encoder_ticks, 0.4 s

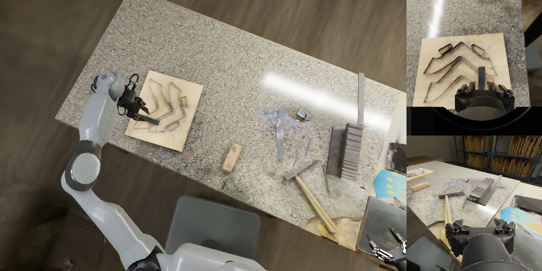R joints 55 -42 -67 95 37 -25 -78, 297 -567 135, 71 40 -58, 50 -87 1, 89. L joints 125 40 -66 -54 -47 -19 77, 536 440 54, -3 -34 -94, -100 9 -1, 36. Camera 195 94 1372, 24 6 -97, 25 -97 0
2676,1567,1287,3132,2470,1761,1155,89,3472,2508,1298,1432,1509,1833,2920,36

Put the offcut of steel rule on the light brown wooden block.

2676,1567,1287,3132,2470,1761,1155,89,3486,2525,1337,1435,1486,1808,2892,0
